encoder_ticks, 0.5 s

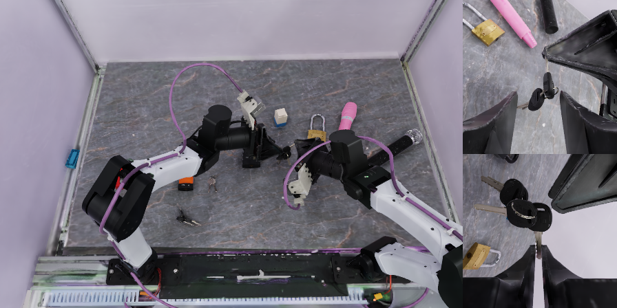R joints 27 63 35 -7 -21 -106, 300 -118 160, 52 67 -53, 31 44 85, 6. L joints -36 98 55 25 37 -17, 302 -57 163, 25 -94 -25, -82 -34 46, 43. Camera -160 37 979, 47 3 -88, 0 -100 -3
2358,2766,2449,1967,1814,846,6,1633,3159,2673,2328,2470,1858,43

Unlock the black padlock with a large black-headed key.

2358,2766,2449,1967,1815,849,0,1603,3166,2692,2313,2427,1844,42
